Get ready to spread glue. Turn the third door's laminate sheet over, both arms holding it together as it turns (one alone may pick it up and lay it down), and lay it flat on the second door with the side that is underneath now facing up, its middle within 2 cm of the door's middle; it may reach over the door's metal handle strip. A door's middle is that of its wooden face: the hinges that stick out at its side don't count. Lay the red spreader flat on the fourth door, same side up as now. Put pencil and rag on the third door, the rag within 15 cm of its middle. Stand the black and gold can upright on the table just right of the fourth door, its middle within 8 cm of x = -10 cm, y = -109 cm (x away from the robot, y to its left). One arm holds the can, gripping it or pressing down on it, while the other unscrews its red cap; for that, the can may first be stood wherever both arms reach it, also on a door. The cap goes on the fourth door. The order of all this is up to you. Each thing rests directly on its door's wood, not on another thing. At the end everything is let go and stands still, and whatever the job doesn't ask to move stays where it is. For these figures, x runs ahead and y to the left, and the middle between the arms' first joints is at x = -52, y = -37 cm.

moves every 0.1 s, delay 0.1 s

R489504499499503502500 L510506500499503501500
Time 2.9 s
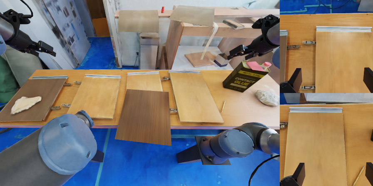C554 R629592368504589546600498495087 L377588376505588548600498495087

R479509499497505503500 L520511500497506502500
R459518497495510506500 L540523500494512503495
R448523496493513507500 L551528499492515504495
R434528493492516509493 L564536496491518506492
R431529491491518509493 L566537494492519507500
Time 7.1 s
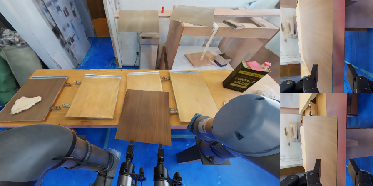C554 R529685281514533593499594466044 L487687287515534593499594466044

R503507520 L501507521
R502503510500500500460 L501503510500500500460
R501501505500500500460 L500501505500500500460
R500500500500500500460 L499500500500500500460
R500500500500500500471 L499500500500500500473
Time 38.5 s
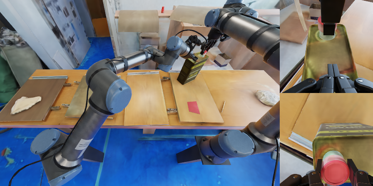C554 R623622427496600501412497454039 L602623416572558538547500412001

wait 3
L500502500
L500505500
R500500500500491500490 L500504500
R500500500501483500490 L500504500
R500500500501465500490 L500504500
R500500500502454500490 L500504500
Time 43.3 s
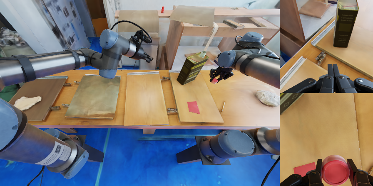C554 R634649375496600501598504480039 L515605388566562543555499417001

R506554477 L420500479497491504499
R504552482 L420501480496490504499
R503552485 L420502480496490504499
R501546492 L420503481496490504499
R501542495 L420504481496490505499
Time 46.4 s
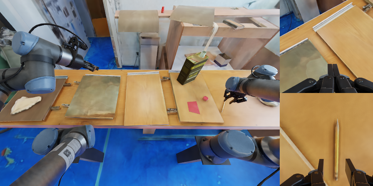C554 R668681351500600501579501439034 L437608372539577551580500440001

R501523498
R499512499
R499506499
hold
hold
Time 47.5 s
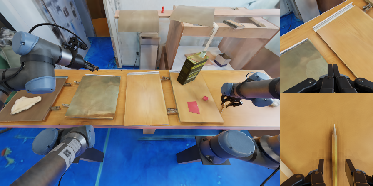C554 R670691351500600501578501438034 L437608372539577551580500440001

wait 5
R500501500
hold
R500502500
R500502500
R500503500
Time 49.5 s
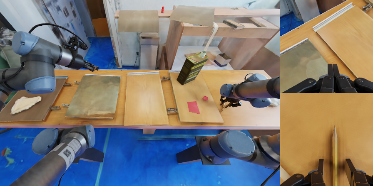C554 R670693351500600501578501438034 L437608372539577551580500440001

R499499498
hold
hold
R500499501500500500466
R500499501500500500466
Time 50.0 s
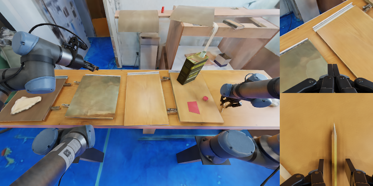C554 R670693350500600501578501438034 L437608372539577551580500440001

R500499501500500500466
R500499500500500500481
R500499500500500500494
R501499500500500500494
R501500500500500500494
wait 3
R500489500
R500477500
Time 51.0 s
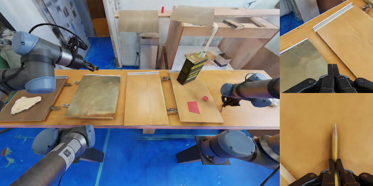C554 R670692350500600500578500438006 L437608372539577551580500440001

R497457500
R493447499
R475445498501502500494
R460450496501504499494
R439469494501505499494
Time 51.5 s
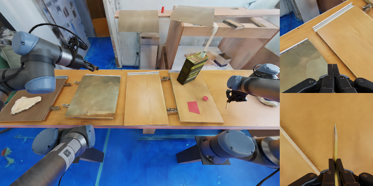C554 R665673350500600501578501437006 L437608372539577551580500440001

R430483492500506499494
R422496491500506500494
R421496491500507500494
R421497490500506499494
R421497491500506499494
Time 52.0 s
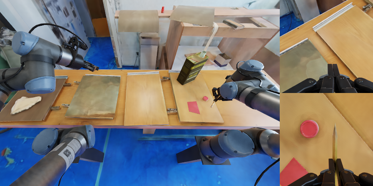C554 R629666347500600501571500429006 L437608372539577551580500440001

R422498491500506499494
R422498491500507499494
R422498490500507499494
R421498490500506499494
R421497491501506500494
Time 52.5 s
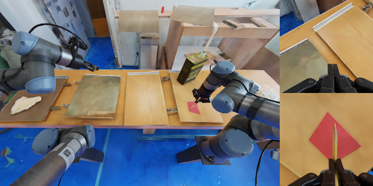C554 R597665344502600501564499423006 L437608372539577551580500440001

R420497491501506500494
R421497492501507500494
R420498491500507499494
R421498492500507499494
R420497491500506499494
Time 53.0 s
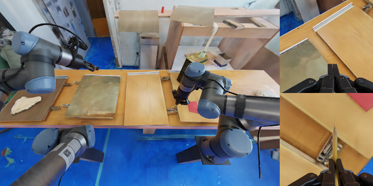C554 R561664341503600501556499417006 L437608372539577551580500440001

R422499492500506500494
R423501491500506500494
R435516492500506500494
R445530493500504499494
R471543496
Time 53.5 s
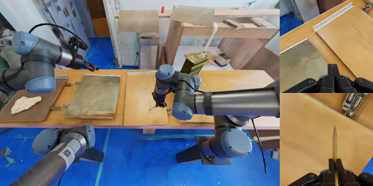C554 R526668338503600500547499412006 L437608372539577551580500440001

R487544499
R501536500
R501528500
R502515500
R501510500
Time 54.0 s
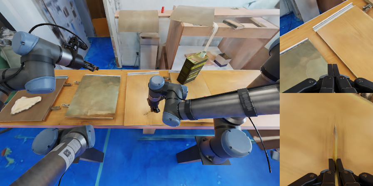C554 R523683338504600500547499412006 L437608372539577551580500440001

R501504500
R500502500
hold
hold
hold
R500500500501501500520
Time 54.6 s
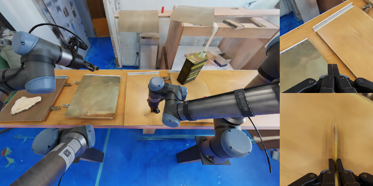C554 R523684338504600500547498412006 L437608372539577551580500440001

R500500500501501500520
R500488500500500500520
R500476500500500501511
R507454501
R514443502
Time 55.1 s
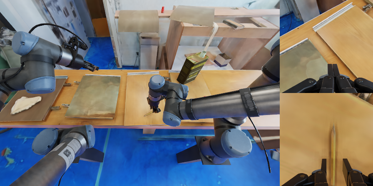C554 R524677338504600501546499411026 L437608372539577551580500440001

R538447506502501501500
R557462509503502501500
R576483511504502501507
R578493512504502501507
R580500512504502501510
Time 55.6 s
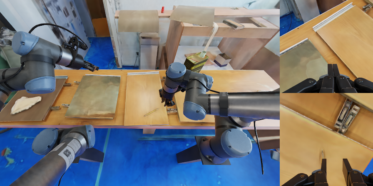C554 R545661340502600504545503411029 L437608372539577551580500440001

R580500512504503501500
R580500512504503501506
R580500512504503501500
R580500512504503501507
R580500512504503501500
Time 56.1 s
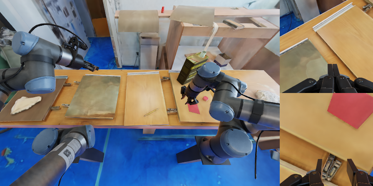C554 R581661345501599510541509409039 L437608372539577551580500440001

R581501511504503501507
R580500511505503501500
R580500510505503501506
R580500510505503501500
R580502508505503502507
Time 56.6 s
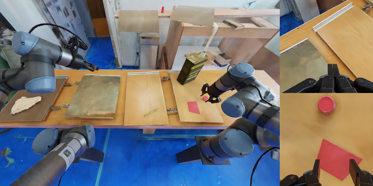C554 R617661349500598518537516408047 L437608372539577551580500440001

R580503507505504502500
R580503506506504502507
R580502506507504502500
R580502505508505502507
R580502505508505502500
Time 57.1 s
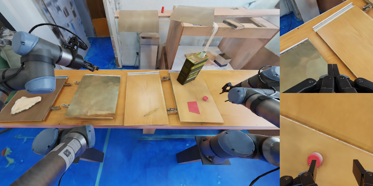C554 R656662351498596528530527409056 L437608372539577551580500440001

R580503504508506502508
R581503503508505503505
R581504501509506503508
R581503501510506503500
R580504500510507503508
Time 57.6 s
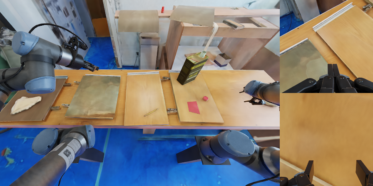C554 R693663352498591541521541411067 L437608372539577551580500440001

R580504500510507503505
R580505498511507503508
R580506498512507503505
R580506497512507504508
R580506497511507504505
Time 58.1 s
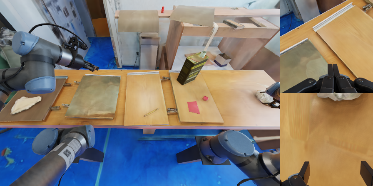C554 R729665350499582557510557418076 L437608372539577551580500440001

R577505497511507504508
R573505497510507504500
R561505497509506503506
R552504497507505502500
R536504498505503502500
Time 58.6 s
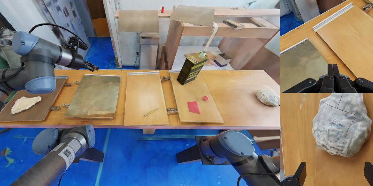C554 R757666348502573568500568427085 L437608372539577551580500440001

R527502499504503501500
R512502500
R505501500
hold
hold
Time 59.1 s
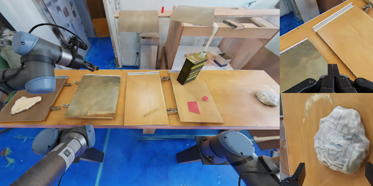C554 R766667348503570571497571430086 L437608372539577551580500440001

R501510503
R502520506
R504533511500499501500
R504539513
R503537516
R501530517
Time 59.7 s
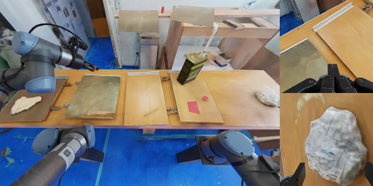C554 R767680352502570571497571430086 L437608372539577551580500440001

R501519515
R501515513
R500508503499500500486
R500505495499500500486
R499503487499500500470
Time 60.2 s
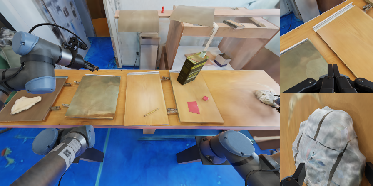C554 R768686356502571571497571429074 L437608372539577551580500440001

R500503486500500500482
R499503489500500500460
R500502492500500500460
R499500496500500500460
R500498498500500500460
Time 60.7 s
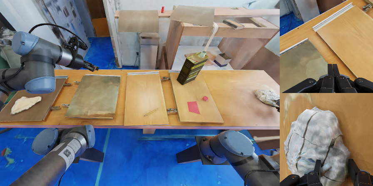C554 R768687351502571571497571429040 L437608372539577551580500440001

R499498500500500500460
R499498500500500500460
R500498500500500500460
hold
hold
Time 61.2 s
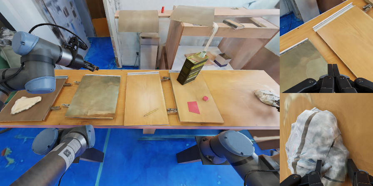C554 R768687351502571571497571429040 L437608372539577551580500440001

hold
hold
hold
R500488500
R500475500
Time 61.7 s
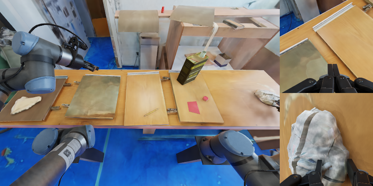C554 R768686351502571571497571429036 L437608372539577551580500440001

R500454500500500500467
R501443500500500500476
R499434500500500500484
R500500500
R500500500
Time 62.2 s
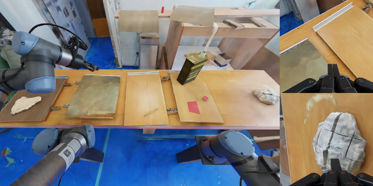C554 R768664351502571571497571429000 L437608372539577551580500440001

R500512500
R500483500
hold
hold
hold
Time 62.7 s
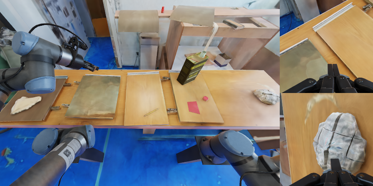C554 R768667351502571571497571429000 L437608372539577551580500440001

hold
hold
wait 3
R500505502500500500540
R500510504500500500540
R500516507500500500540
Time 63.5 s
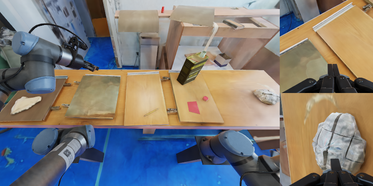C554 R768668352502571571497571429006 L437608372539577551580500440001

R500519508500500500540
R500521509500500500540
R500521509500500500540
R500520509500500500540
R501518509500500500528
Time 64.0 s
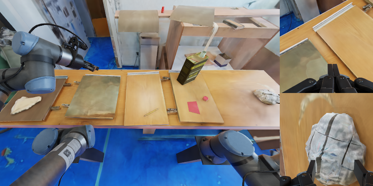C554 R768677355502570571497571430065 L437608372539577551580500440001

R501516510500500500517
R500514511500500500505
R500513511
R500511510
R500510509
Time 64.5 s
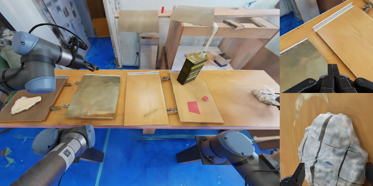C554 R769684360502570571497571430087 L437608372539577551580500440001

R499509509
R499507501499500500485
R500504494499500500485
R500503488500500500471
R500502488500500500484
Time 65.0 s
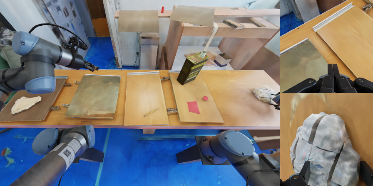C554 R769686360502571571497571429072 L437608372539577551580500440001

R499502490500500500460
R499502493500500500460
R500498497500500500460
R500496499500500499460
R500496500500500500460
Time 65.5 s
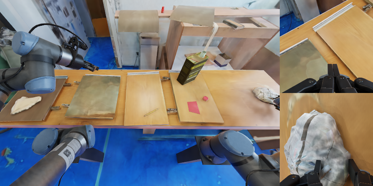C554 R769687357502571571497571430042 L437608372539577551580500440001

R500497501500500499460
R499498501500500500460
hold
hold
hold
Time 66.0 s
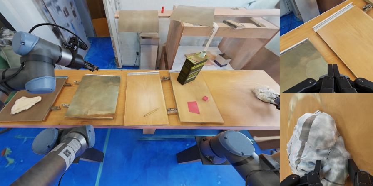C554 R769686358502570571498571430042 L437608372539577551580500440001

hold
hold
R500500500500500500465
R500500500500500500465
R500500500500500500465
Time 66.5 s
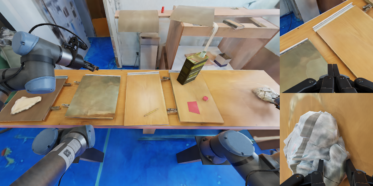C554 R768686358502570571498571430034 L437608372539577551580500440001

hold
hold
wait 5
R500495500
R500490500
R500480501
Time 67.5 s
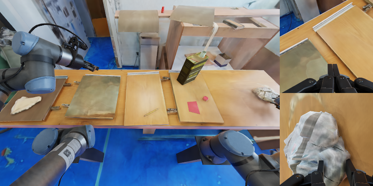C554 R768685358502570571497571430034 L437608372539577551580500440001

R500474502
R501463503
R501457503
R501449504
R499445504
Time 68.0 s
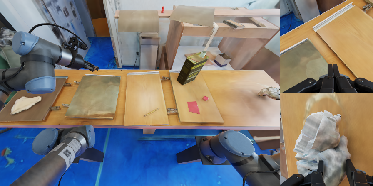C554 R768671358502571571497571429034 L437608372539577551580500440001

R493442504
R487442503500499500490
R472447502500497500490
R461453501500496500490
R444466500500495499490
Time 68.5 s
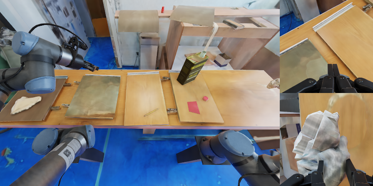C554 R762647360501571571498571429034 L437608372539577551580500440001

R437476499500495500490
R430488498500495500490
R430492497500494500490
R428496497500494500490
R428496497500494500490
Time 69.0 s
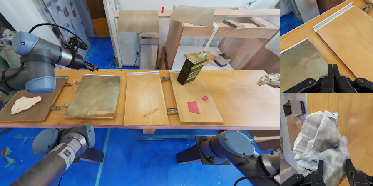C554 R732638360495571570504571429034 L437608372539577551580500440001

R427496497501494500490
R427496497501494499490
R428496497500494499490
R428496497500494500490
R428496497500494500490
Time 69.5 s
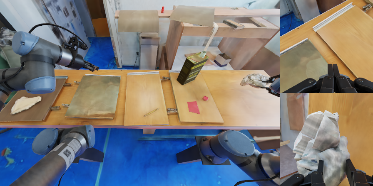C554 R696636359488571570512571430034 L437608372539577551580500440001

R427496497500494500490
R427496498500494499490
R428497498500494500490
R428497499501494500490
R428497500500495500490
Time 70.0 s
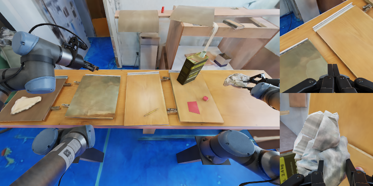C554 R667635359482571568518571431034 L437608372539577551580500440001

R427497502500495500490
R427498503500495500490
R427499504501494500490
R427499505501495500490
R428499507500495500476
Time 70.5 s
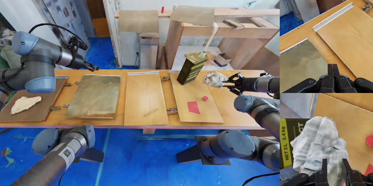C554 R634634361476570567523571434019 L437608372539577551580500440001

R428499508500495500486
R500500500500500500500
R500500500500500500500
R514500499
R477499503
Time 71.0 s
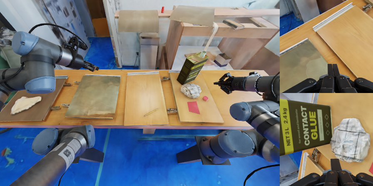C554 R620634362475570566525571434000 L437608372539577551580500440001

R502501500
hold
hold
hold
hold
